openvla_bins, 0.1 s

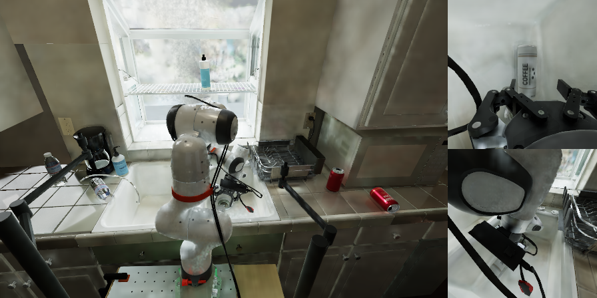R -6 299 1130, -27 91 30, -96 -27 -5, 82. Camera 735, 0 -88 -48

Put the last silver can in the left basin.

128 130 129 128 128 128 239
